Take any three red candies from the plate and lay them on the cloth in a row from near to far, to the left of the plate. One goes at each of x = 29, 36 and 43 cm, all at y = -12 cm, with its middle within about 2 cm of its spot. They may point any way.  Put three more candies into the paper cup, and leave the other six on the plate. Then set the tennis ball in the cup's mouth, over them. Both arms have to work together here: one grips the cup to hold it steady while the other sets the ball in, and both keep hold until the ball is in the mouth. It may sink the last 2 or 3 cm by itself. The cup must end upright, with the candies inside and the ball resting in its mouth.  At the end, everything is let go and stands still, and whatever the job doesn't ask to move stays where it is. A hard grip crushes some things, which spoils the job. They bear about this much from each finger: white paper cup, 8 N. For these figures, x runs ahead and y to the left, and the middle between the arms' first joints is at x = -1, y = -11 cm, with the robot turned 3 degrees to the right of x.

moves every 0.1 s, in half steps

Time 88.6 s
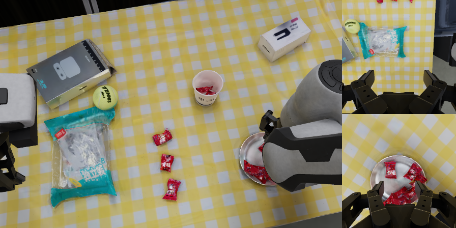C567 R566702317499600500573501432056e579551246 L440643295501600501515501401085e457559177

hold
R502502502
R502502502
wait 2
R493518513500500498480
R486532522500500498480
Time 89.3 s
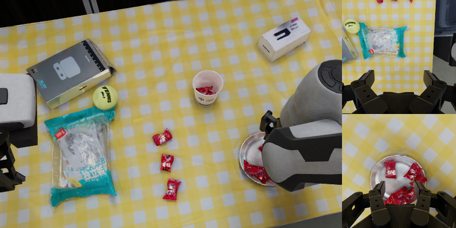C567 R565703317499600500573501432047e578552247 L440643295501600501515501401085e457559177

R481544533500500498484
R482552539500498498493
R489548537501496496500
R496544530503494494500
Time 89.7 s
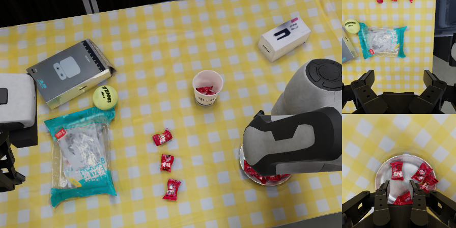C567 R562708320499600499572500431035e570553255 L440643295501600501515501401085e457559177

R500538522503494496500
R501532515
R504528513
R506526513
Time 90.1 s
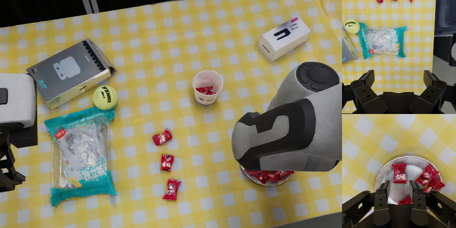C567 R561712321500600498573499432035e565556260 L440643295501600501515501401085e457559177

R508524514
R508524512
R509524508
R509522506
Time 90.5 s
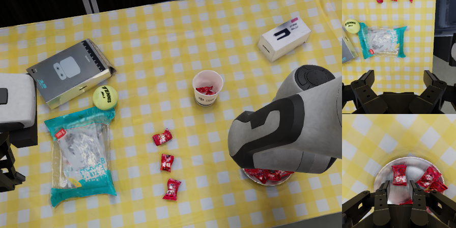C567 R562714320499600498573499432035e563557262 L440643295501600501515501401085e457559177

R507518505
R507512507
R506508509
R506506511
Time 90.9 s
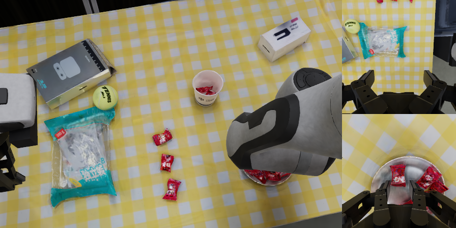C567 R562716320500600498573499432035e562558263 L440643295501600501515501401085e457559177

R506506511
R506506511
R506506509
R505504505
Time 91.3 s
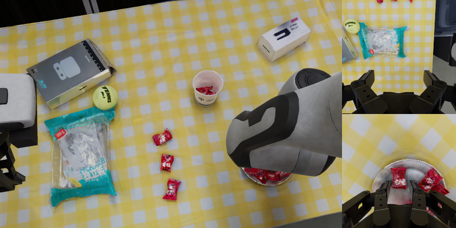C567 R562716321500600500574500432035e562558264 L440643295501600501515501401085e457559177

R502502502
hold
hold
hold
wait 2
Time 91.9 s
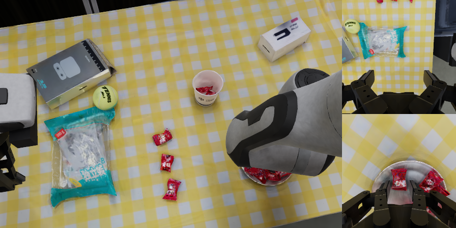C567 R563716321500600500574500433035e562558265 L440643295501600501515501401085e457559177

R500498500500502500465
R500498500500502500465
R500498500500502500469
R500498500500502500477
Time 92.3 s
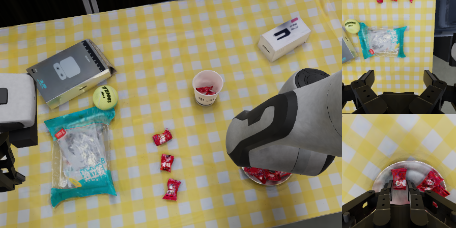C567 R562716321500600500574500432023e562558265 L440643295501600501515501401085e457559177

R500500498500502500477
R500500498500502500477
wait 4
R500482500
R500464500
R498420498
R492382490498502502490
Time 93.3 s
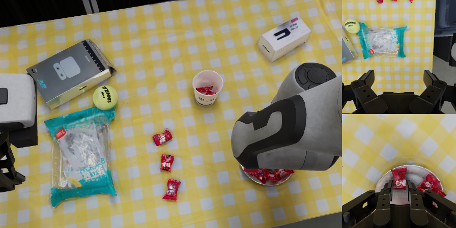C567 R564712324503600501573498432023e565556260 L440643295501600501515501401085e457559177

R487350485499504506490
R483332481499508508490e675462317
R464354497500508508490
R452384517501508506490
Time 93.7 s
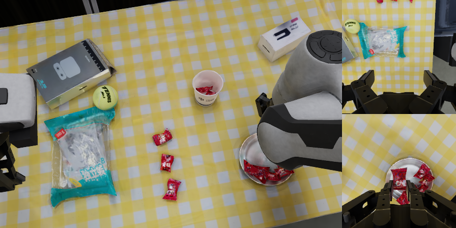C567 R561692325500600500570500429023e581551244 L440643295501600501515501401085e457559177

R427436553500508502490
R403480583498508498490
R380512606495508495490
R373532620494508491490
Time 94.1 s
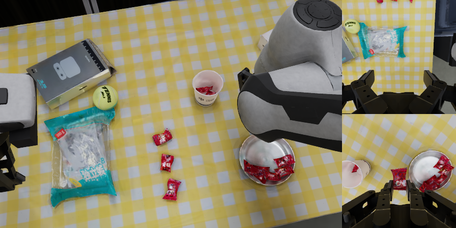C567 R546684336495600503566505425023e578552245 L440643295501600501515501401085e457559177

R375542631494508489490
R379546634494506489490
R403540614494504489490
R426532592494502491490
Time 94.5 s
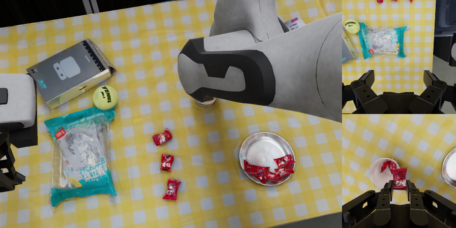C567 R529688352498600502562503421023e558557259 L440643295501600501515501401085e457559177

R459522557495500493490
R480512533495500495490
R493504513
R497500504
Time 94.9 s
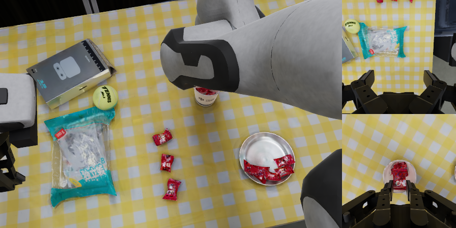C567 R525691358500600502562502421023e552561264 L440643295501600501515501401085e457559177

hold
hold
hold
hold
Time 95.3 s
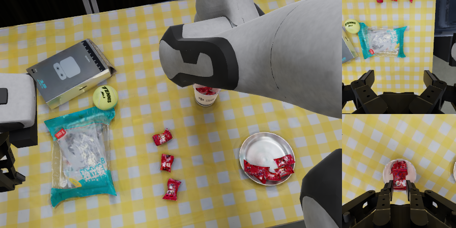C567 R525690358500600500562500421023e552561264 L440643295501600501515501401085e457559177

hold
hold
hold
hold
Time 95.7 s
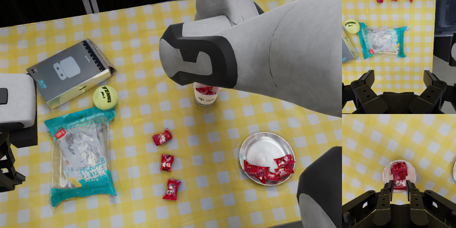C567 R525691358501600500562499421023e551561265 L440643295501600501515501401085e457559177

hold
hold
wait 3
R499504504478498528490
R500508508459498555490
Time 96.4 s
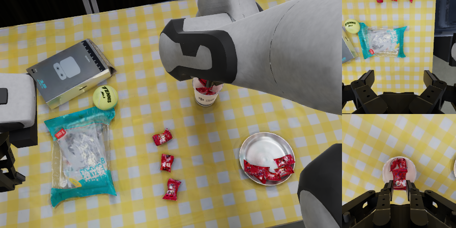C567 R523691357493600494561499421023e552562266 L440643295501600501515501401085e457559177

R507516516462498552490
R517522528474498538490
R506532520486496518490
R491538506493496507490
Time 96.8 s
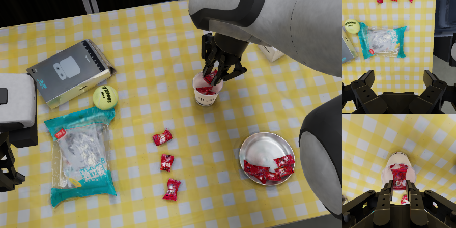C567 R527693359473594480560500420023e555565274 L440643295501600501515501401085e457559177

R484536501498494502490
R486530499
R496524499
R506520499
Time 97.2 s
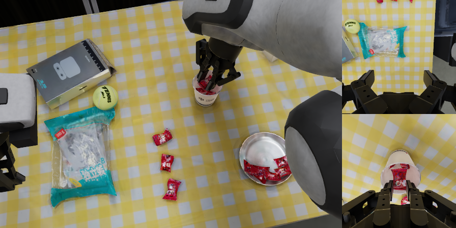C567 R524698358473594477562499421023e553568277 L440643295501600501515501401085e457559177

R508514501
R509510504
R507508505
R507506505
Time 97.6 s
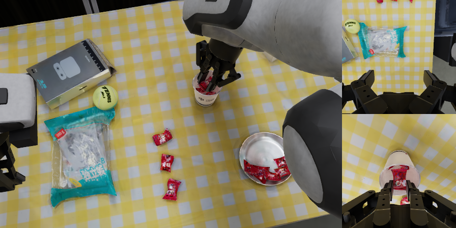C567 R524698358473593477562499422023e553568277 L440643295501600501515501401085e457559177

R507506505504500499514
R507506505504500499505
R506506503504500499505
R506506501
